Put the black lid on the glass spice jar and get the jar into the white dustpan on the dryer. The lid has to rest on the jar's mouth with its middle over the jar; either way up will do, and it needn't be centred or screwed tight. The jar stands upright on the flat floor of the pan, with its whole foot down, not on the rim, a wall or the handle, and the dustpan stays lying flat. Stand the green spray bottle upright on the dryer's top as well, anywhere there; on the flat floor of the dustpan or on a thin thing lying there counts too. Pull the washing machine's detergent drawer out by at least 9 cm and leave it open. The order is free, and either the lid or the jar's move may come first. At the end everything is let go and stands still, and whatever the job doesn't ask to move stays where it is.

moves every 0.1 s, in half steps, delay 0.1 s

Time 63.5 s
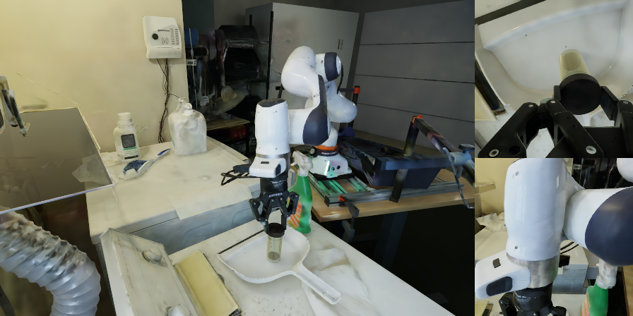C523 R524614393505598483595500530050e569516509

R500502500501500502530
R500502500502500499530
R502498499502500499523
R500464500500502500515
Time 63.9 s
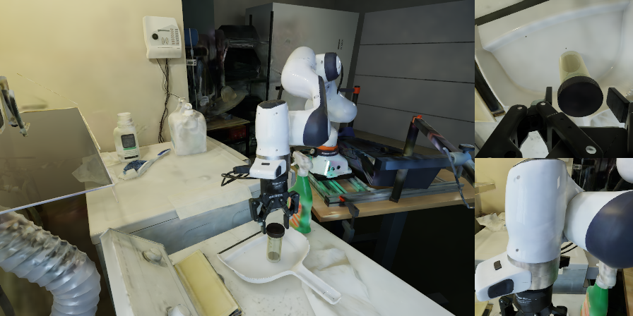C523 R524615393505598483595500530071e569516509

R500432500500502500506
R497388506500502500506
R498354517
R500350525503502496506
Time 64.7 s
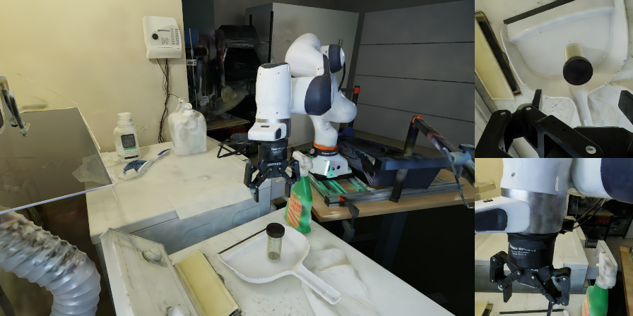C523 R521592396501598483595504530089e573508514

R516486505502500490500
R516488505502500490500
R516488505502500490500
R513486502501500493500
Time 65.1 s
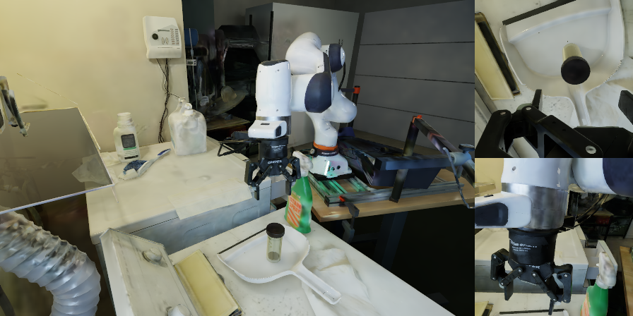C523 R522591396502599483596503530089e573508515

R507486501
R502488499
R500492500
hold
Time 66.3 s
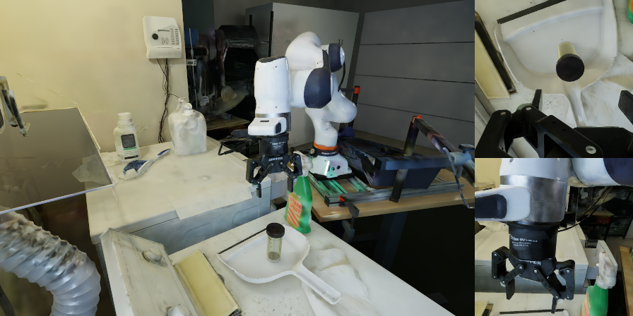C523 R523589396505598483596500530089e573508515

hold
hold
hold
hold
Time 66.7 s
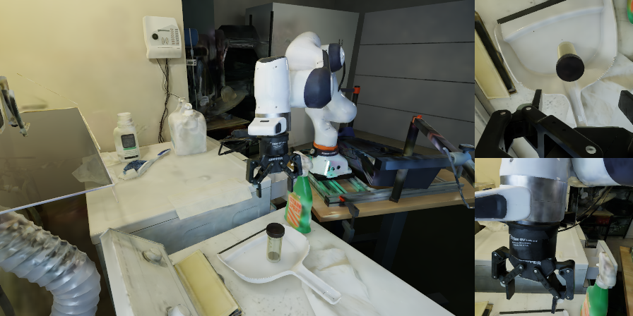C523 R523589396505598483596500530089e573508515

done
